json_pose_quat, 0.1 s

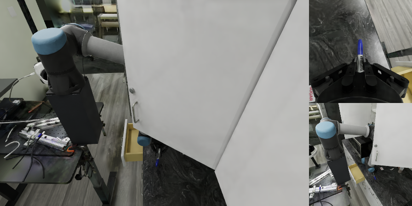R 425 -28 65, -11 -41 -91, -96 27 0, 14. Camera 356 -639 1037, 5 77 -64, 100 -7 0
{"arm": {"position": [0.425, -0.028, 0.065], "rotation": [0.173, 0.588, -0.779, 0.131], "gripper": 0.014}}

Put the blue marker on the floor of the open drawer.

{"arm": {"position": [0.399, 0.051, 0.058], "rotation": [0.164, 0.615, -0.760, 0.133], "gripper": 0.000}}
